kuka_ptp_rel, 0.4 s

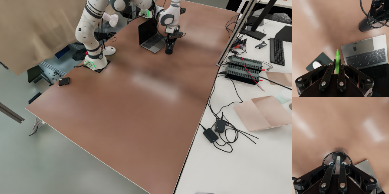R joints 30 40 15 -94 -13 132 91, 502 -48 76, 1 0 -100, -64 -76 -1, 16. L joints -26 11 -14 -126 5 135 -16, 422 179 156, -1 0 -100, -46 -89 0, 14. Camera 849 -1167 878, -28 49 -83, 88 47 -2

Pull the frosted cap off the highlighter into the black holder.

R: PTP_REL {A1 0.07, A2 -0.06, A3 -0.04, A4 -0.08, A5 -0.07, A6 0.03, A7 0.06}
R: GRIP(29.7)
L: GRIP(0.3)
